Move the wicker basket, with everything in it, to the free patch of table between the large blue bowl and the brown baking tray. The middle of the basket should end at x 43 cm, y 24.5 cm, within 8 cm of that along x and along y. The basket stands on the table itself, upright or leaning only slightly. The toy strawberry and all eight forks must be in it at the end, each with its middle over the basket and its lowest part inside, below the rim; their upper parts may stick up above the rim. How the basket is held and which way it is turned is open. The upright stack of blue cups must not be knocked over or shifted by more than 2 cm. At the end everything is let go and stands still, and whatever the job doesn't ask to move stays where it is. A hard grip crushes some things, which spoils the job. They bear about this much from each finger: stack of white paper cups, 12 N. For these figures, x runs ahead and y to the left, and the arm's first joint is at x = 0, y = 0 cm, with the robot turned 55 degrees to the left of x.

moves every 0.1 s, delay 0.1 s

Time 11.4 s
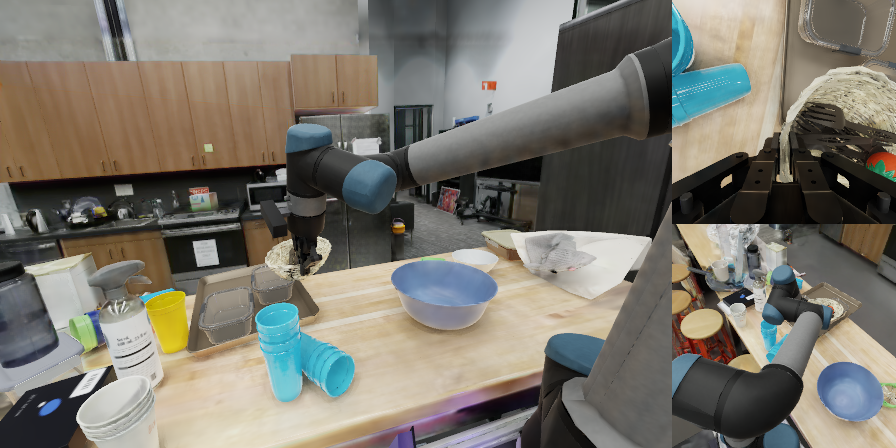C514 R480563390484593533458463583007

R585551524
R577564518
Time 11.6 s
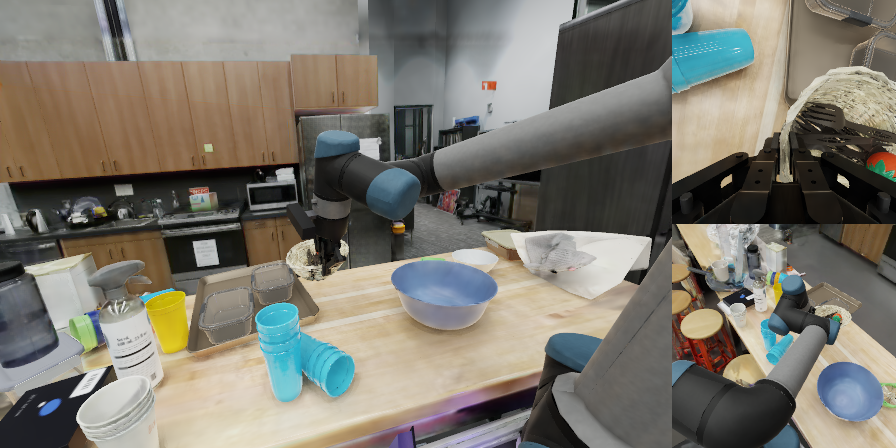C514 R491567395484593533458463583007

R560570512
R546572507
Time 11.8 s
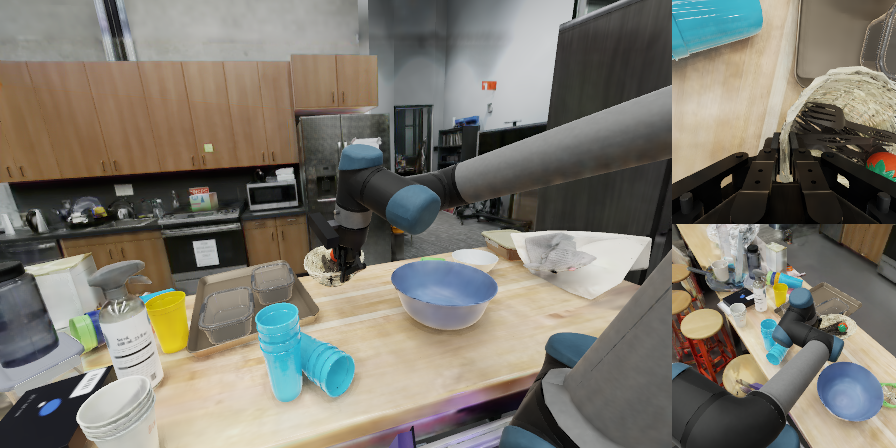C514 R501574397484593533458463583007

R530565503
R520557500
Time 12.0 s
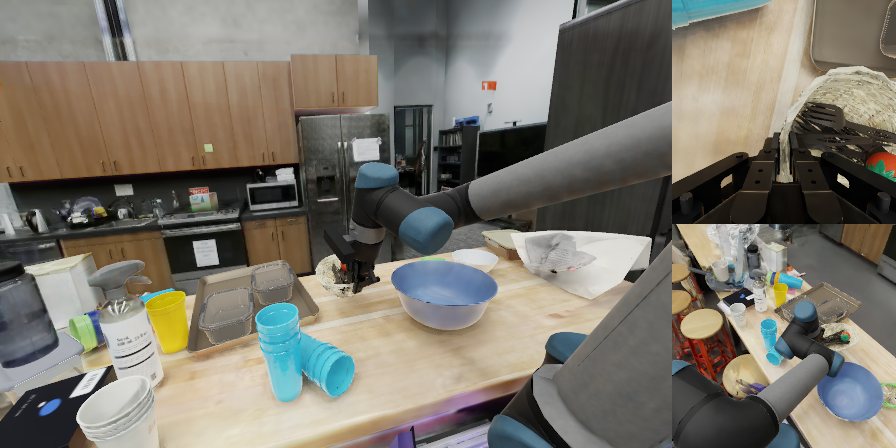C514 R507583399484593533458463583007

R511547499
R507538499
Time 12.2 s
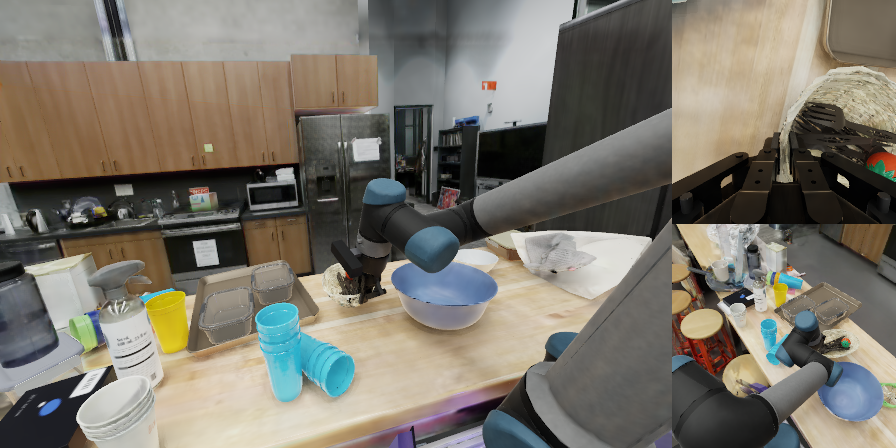C514 R510590399484593533458463583007

R504530499
R502524498
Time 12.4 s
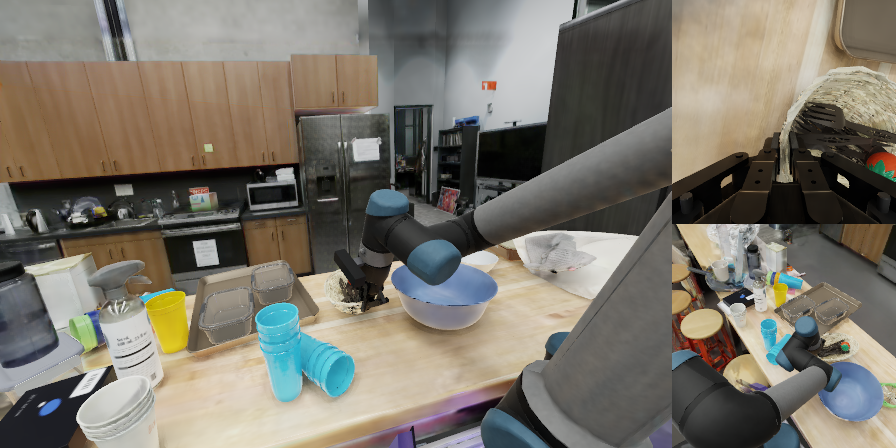C514 R511594399483593533458463583007

R501516498
R500510498
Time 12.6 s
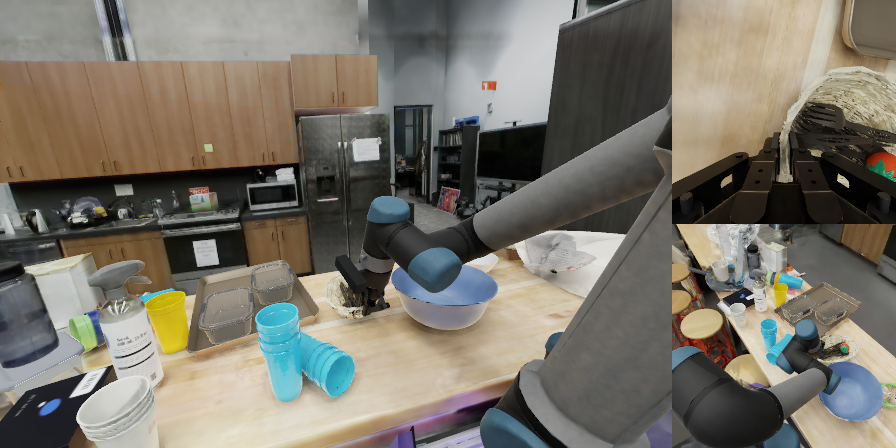C514 R511597399483593533458463583007

R500506498
R500503499
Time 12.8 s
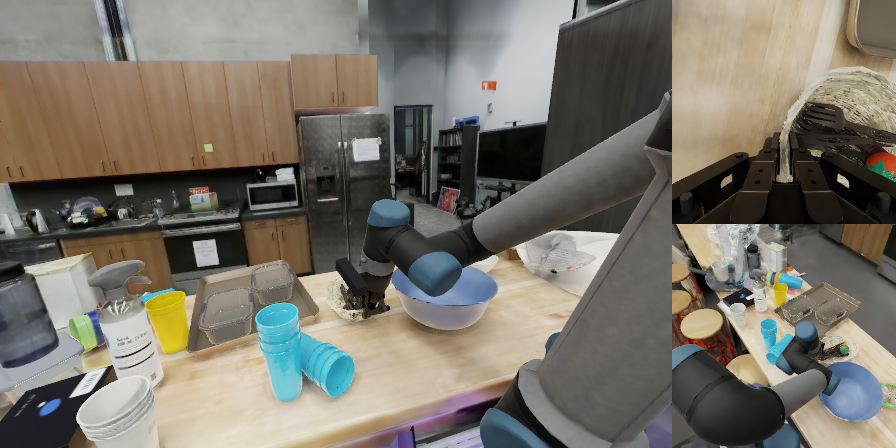C514 R511599399483593533458463583007

R500502499
R500502499
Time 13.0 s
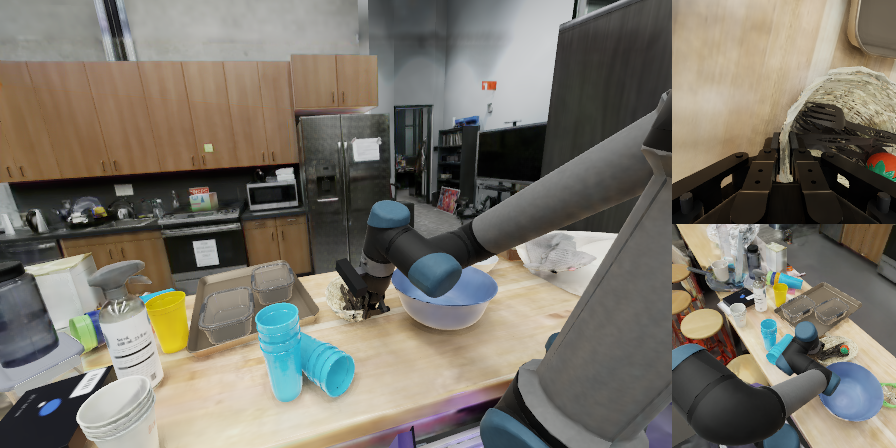C514 R511599399483593534458463583007

hold
hold
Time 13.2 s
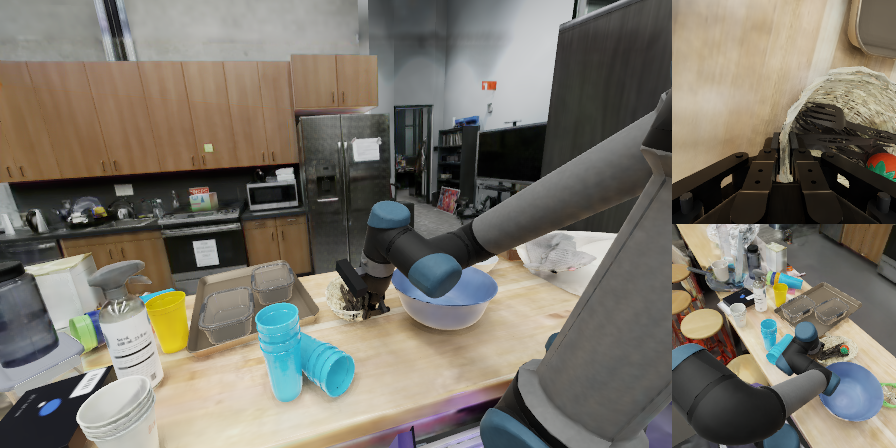C514 R511599399483593533458463583007

hold
hold
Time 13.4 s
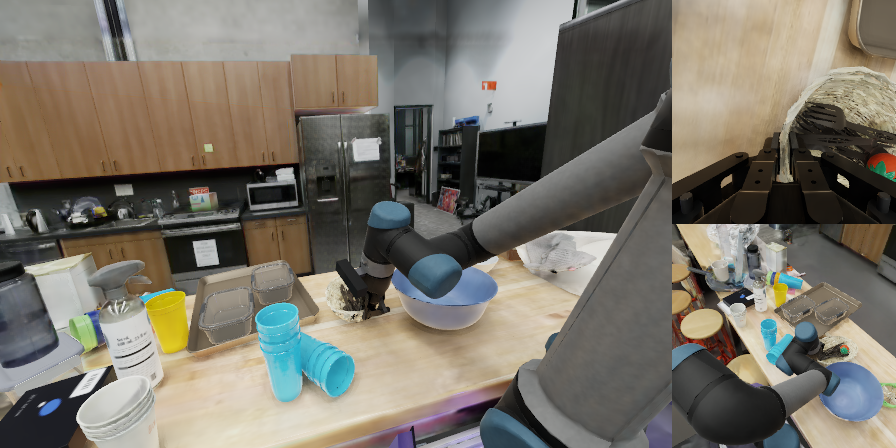C514 R511599399483593533458463583007

R500500499499500500526
R500499499499500500526
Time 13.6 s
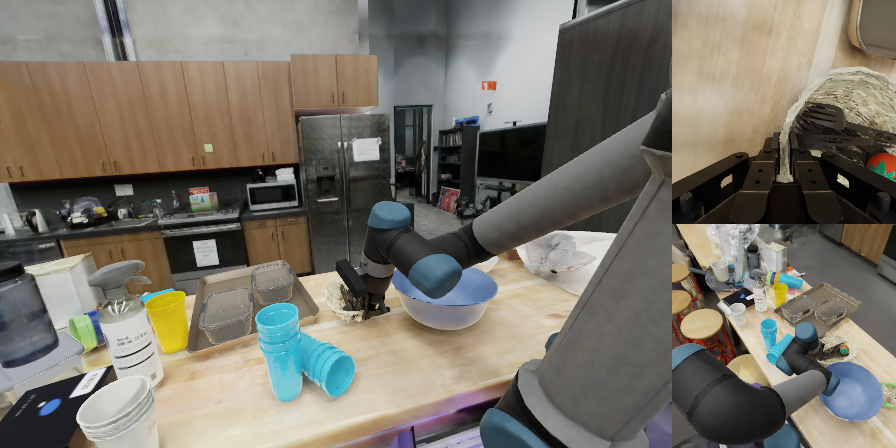C514 R511599399483593533458463583007

R501498499499500500526
R501497498499500500526
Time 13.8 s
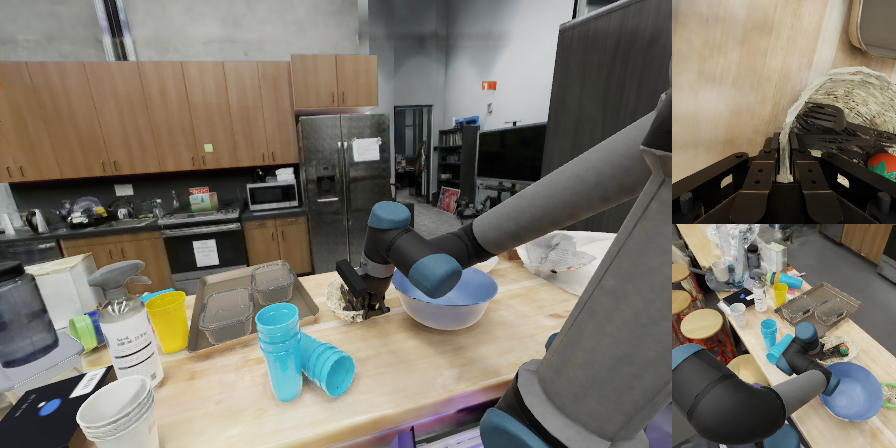C514 R511599399483593533458463583010

R501493498500500500520
R502488497500500500505
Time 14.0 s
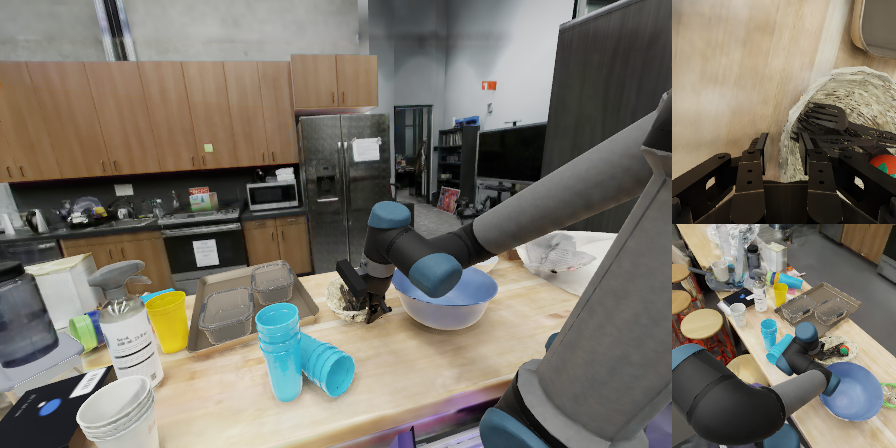C514 R511600398483593532458464583031

R503480495
R504473493
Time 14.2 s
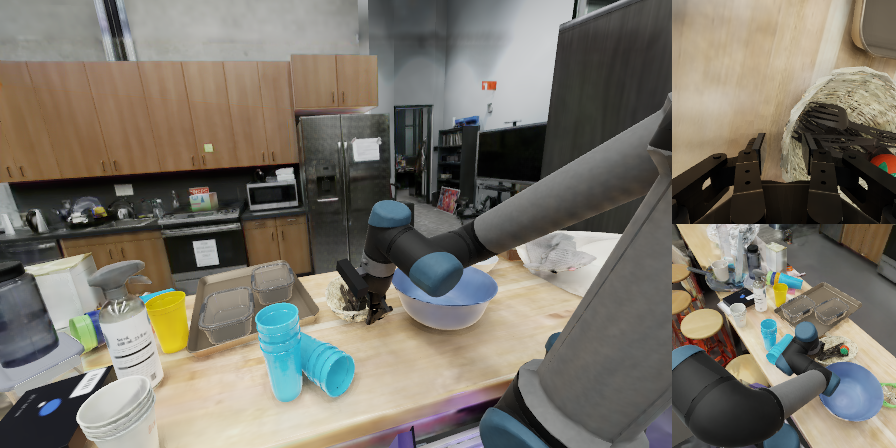C514 R511599398483593532458464583033

R505460490
R507450487
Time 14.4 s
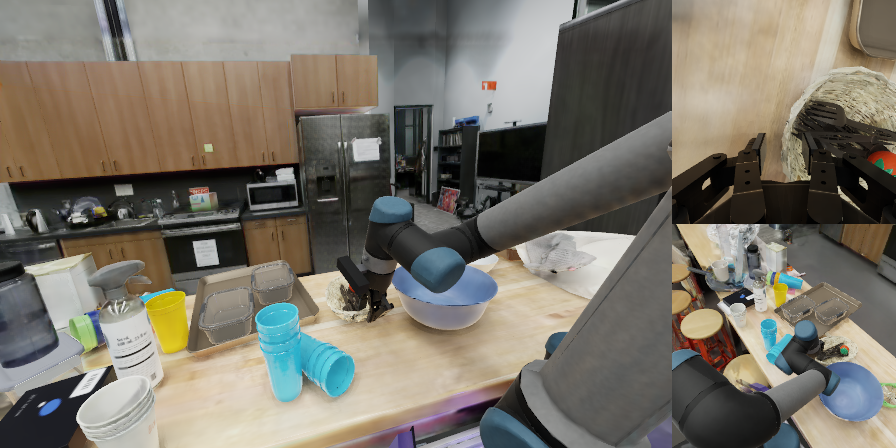C514 R512596397483593532458464583033

R508440484
R509433482
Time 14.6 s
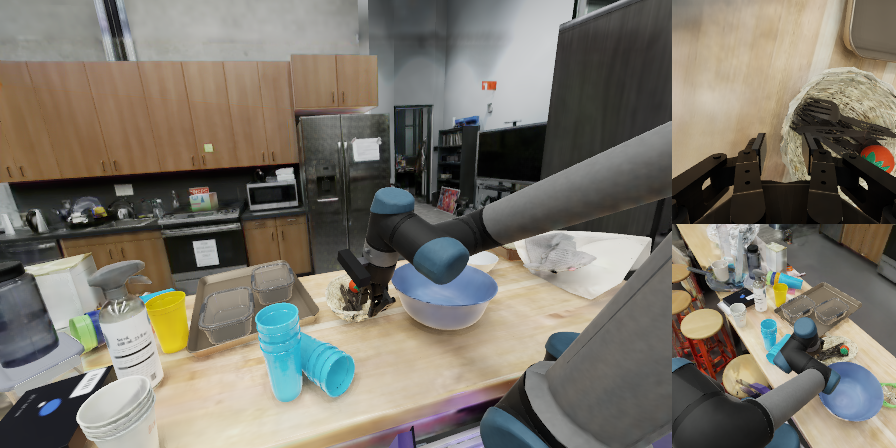C514 R513591395483593532458464583033

R508439484
R507447486
